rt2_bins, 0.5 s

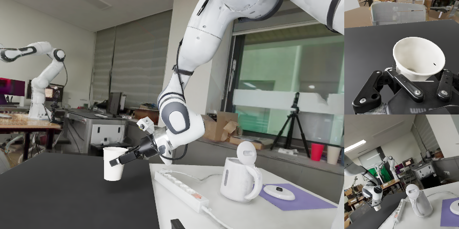R 569 345 138, 29 81 -51, 94 -34 -1, 77. Camera -153 379 357, 95 -30 -4, -29 -95 13

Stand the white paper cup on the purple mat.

0 123 73 170 128 127 116 32
